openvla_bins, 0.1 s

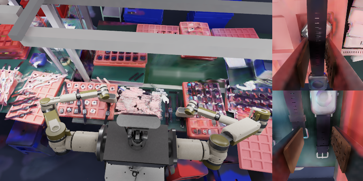R 398 242 1369, -1 51 86, 100 9 -4, 38. L -234 118 1378, -1 48 88, 99 13 -6, 19. Camera 1357, 1 -47 -88

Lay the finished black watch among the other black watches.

127 128 128 128 128 128 115 128 128 128 128 129 128 40
